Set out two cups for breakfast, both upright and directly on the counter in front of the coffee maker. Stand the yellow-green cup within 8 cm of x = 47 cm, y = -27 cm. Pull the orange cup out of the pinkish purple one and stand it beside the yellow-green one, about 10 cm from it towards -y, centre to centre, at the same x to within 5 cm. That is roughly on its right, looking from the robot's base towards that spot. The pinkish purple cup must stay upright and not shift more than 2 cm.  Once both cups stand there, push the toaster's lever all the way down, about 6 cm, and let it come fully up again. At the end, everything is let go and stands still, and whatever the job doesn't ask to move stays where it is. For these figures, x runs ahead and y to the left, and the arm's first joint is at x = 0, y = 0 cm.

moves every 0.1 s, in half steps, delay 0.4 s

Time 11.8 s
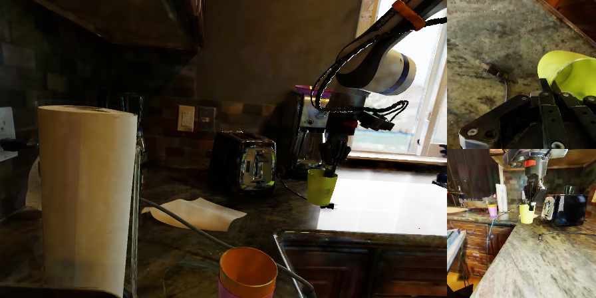C513 R575548416491599493419489443004e625422328

R567500558500524500496
R564500560498524500496
R564500562498524500496
R562500561498524500496
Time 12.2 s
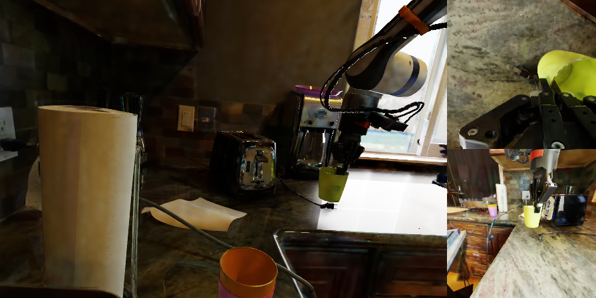C513 R585548421490599495414489451004e627422329

R560502561498526502496
R560502561498526502496
R560502561498526502496
R560504561498526502496
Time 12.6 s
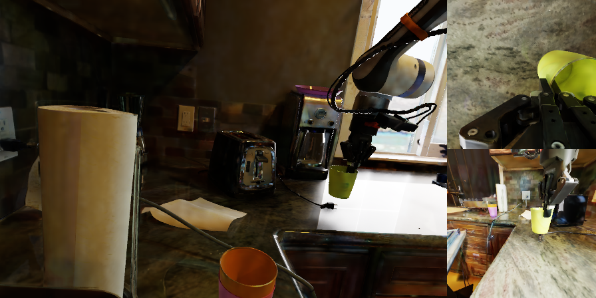C513 R598548430490599497408490462004e627422332

R556508560497526503496
R537506545497520503496
R526518539497514503496
R518526531497510503496
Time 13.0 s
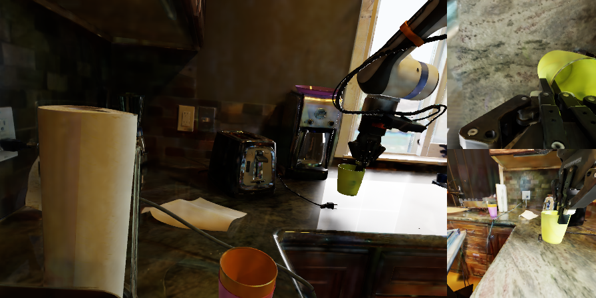C513 R607549437491600498405491472004e626423336

R514532530497508503496
R512528527
R507526524
R502522519
